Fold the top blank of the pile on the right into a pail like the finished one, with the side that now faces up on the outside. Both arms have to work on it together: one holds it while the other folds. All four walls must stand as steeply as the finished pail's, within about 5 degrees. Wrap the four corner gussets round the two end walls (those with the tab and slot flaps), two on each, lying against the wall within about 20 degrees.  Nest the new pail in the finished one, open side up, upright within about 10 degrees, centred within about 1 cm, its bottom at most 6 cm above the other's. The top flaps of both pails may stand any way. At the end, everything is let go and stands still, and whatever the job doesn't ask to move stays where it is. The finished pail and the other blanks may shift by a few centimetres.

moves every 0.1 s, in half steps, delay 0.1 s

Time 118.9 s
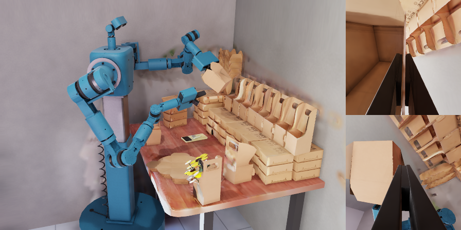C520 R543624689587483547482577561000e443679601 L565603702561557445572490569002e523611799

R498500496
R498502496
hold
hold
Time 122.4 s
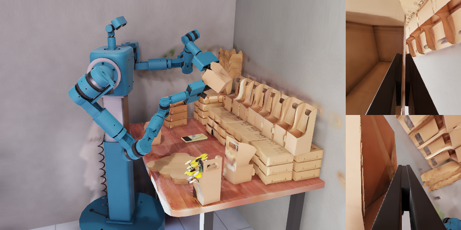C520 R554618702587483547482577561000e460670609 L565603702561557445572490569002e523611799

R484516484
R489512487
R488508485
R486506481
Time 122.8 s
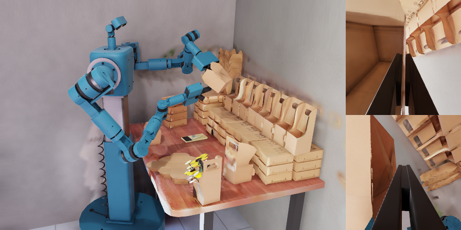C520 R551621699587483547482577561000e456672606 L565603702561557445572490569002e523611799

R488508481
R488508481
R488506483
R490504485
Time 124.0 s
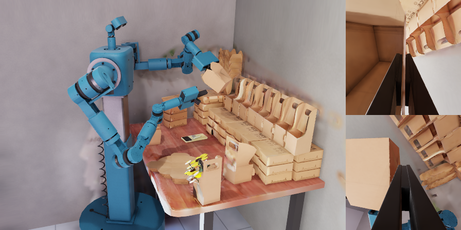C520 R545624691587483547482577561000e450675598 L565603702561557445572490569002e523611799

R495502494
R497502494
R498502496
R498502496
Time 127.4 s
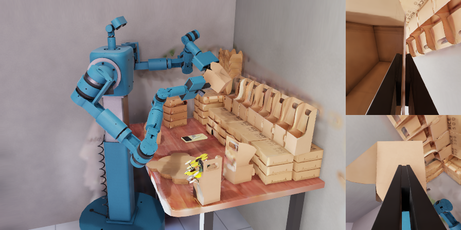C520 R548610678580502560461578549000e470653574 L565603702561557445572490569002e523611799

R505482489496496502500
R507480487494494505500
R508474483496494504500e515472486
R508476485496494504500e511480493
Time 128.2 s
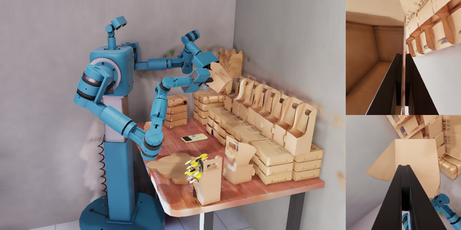C520 R550601673574512566452578540000e477639566 L565603702561557445572490569002e523611799

R503492494e500520522
hold
hold
hold
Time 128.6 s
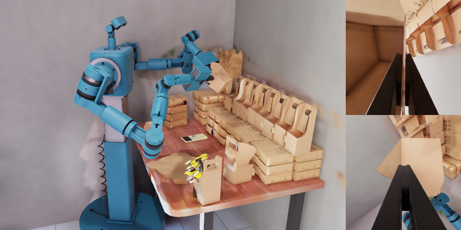C520 R551599671573512567452578539000e478639567 L565603702561557445572490569002e523611799

hold
R510494501498502500500
R521486504
R521484506498502500500e516504534
R521484504e515512543
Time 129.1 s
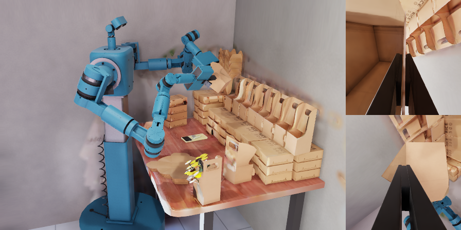C520 R554597671575513565452579539000e480637567 L565603702561557445572490569002e523611799

R519480508
R511488505
R511488505e507510531
R515486506e511512541
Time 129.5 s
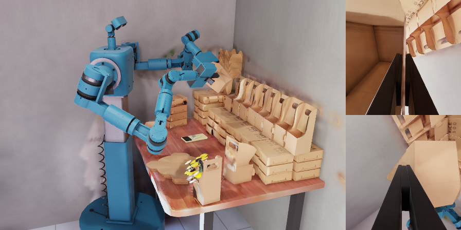C520 R558595671575514565452579539000e482638573 L565603702561557445572490569002e523611799

R513484511
R513490513
R511492511e508508535
R509494509e507514542
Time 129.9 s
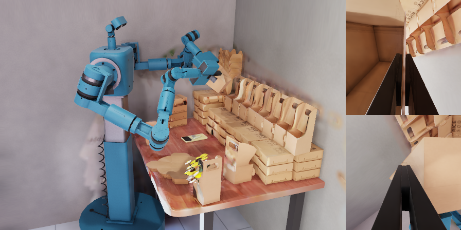C520 R561592673575514565452579539000e484638579 L565603702561557445572490569002e523611799

R507494513
R507496513
R505498511e504508532
R505498510e502514536
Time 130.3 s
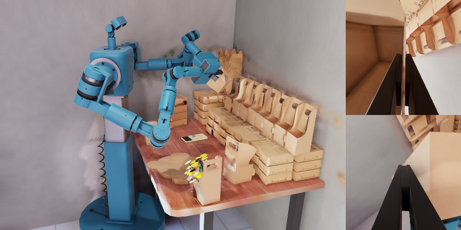C520 R562591675575514565452579539000e485640585 L565603702561557445572490569002e523611799

R503500512
R503500508
R503500508
R503500508e500512532
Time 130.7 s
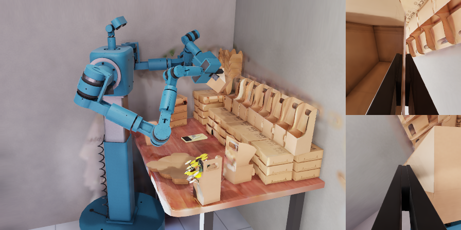C520 R563591677575514565452578539000e486641590 L565603702561557445572490569002e523611799

R503500506e498514536
R501498506
R501500506
R501502506
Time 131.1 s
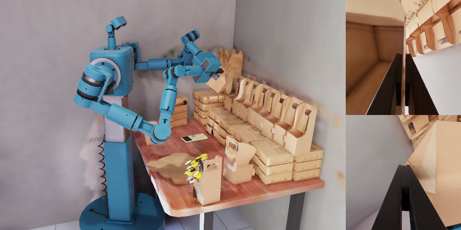C520 R564591679575513565452579539000e485643594 L565603702561557445572490569002e523611799

R500500504e498508522
R500500504e499508524
R501500506
R501502506
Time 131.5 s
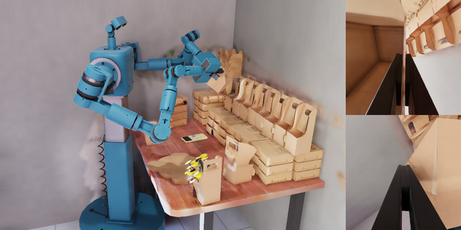C520 R564591679575513565452579539000e485644597 L565603702561557445572490569002e523611799

R501502506
R500502504
R500500504
R501500506e500504514
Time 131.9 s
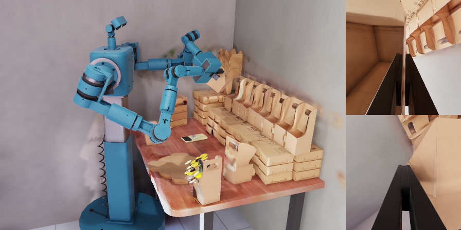C520 R564591680575513565452578539000e485645598 L565603702561557445572490569002e523611799

R503502506e500504516
hold
hold
hold
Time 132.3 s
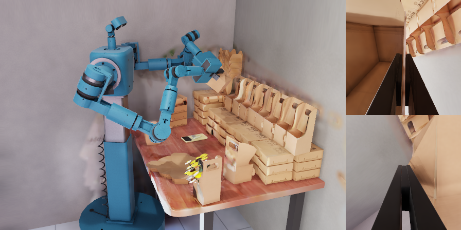C520 R565592681575513565452579539000e485645600 L565603702561557445572490569002e523611799

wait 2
R496504504
R493506511
R495506511
R499504506
R499504506
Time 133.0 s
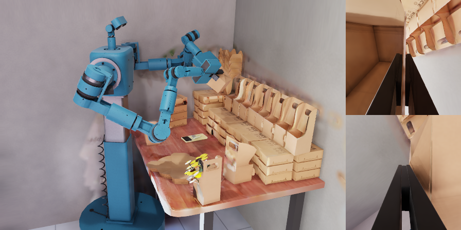C520 R564593682575514565452579539000e484646601 L565603702561557445572490569002e523611799

R499504506
R500498500
R504494496
R498496486
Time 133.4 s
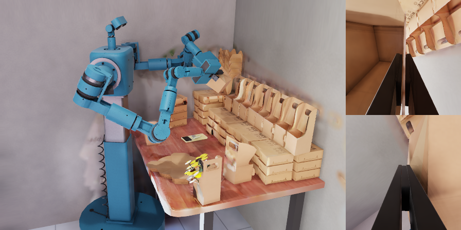C520 R564593683575514565452579539000e484646602 L565603702561557445572490569002e523611799

R493498477
R491498475
R490500479
R490504481
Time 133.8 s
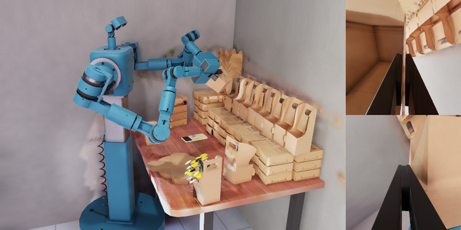C520 R562592680575513565452578539000e484646599 L565603702561557445572490569002e523611799

R490506483
R491506487
R491506487e492512505
R491506489e493512507
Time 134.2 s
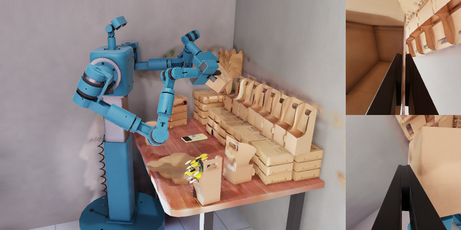C520 R560593676575513565452579539000e483648597 L565603702561557445572490569002e523611799

R493502493
R495502492
R495504492
R495504492
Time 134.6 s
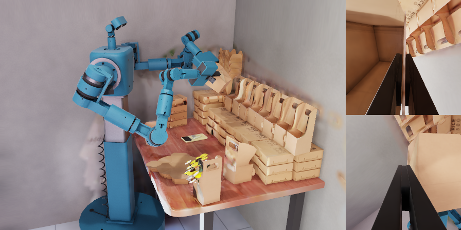C520 R559594675575513565452578539000e481650597 L565603702561557445572490569002e523611799

R495502492
R495502492e497506508
R495502494e495508511
R497502492
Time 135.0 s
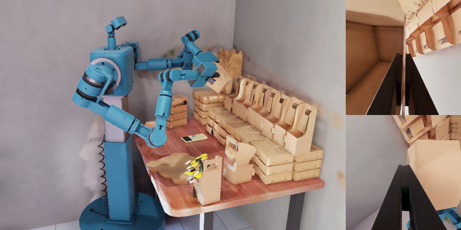C520 R558595672575514565452579539000e480651596 L565603702561557445572490569002e523611799

R498502496
R498502496
R496502496
R498502496
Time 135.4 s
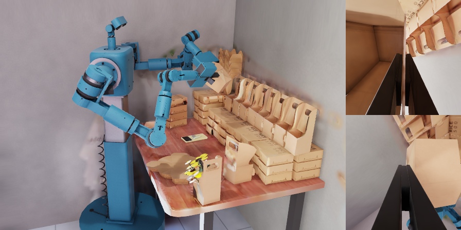C520 R557595672575513565452578539000e480652597 L565603702561557445572490569002e523611799

R498502496
R498502496
R498502496
R498502496e499504510
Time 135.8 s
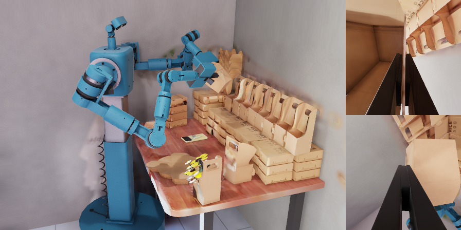C520 R556595671575513565452578539000e479652596 L565603702561557445572490569002e523611799

R498502496e497504510
R498500496
R498500496
R498502496
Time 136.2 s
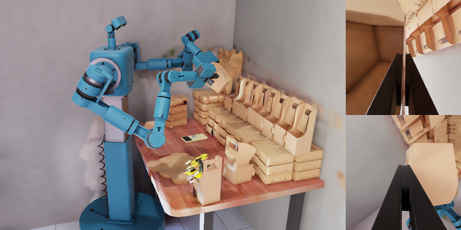C520 R556596670575513565452579539000e479653597 L565603702561557445572490569002e523611799

hold
hold
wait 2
R490508499500498502540
R481514496500494504540
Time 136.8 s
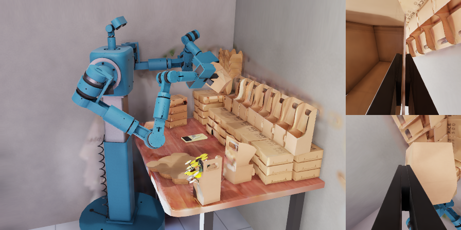C520 R555596670574514565452578539005e478653596 L565603702561557445572490569002e523611799

R479516494498494504540
R479516494498494504540
R479516494500492504531
R479518492500494504515e488514499
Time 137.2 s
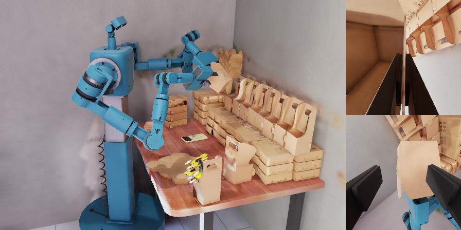C520 R550599669570516569447577536064e477655594 L565603702561557445572490569002e523611799

R479518494498494504500e490512503
R478516498500492504500
R479516496500492504500
R479516494498494504500
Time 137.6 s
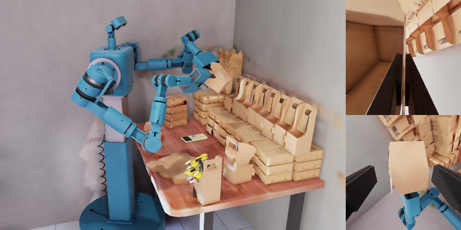C520 R546603668566518573443575533072e474657593 L565603702561557445572490569002e523611799

R479516492498494504500
R479516494500494504500
R479516494500494504500e488512499
R479518494500492504500
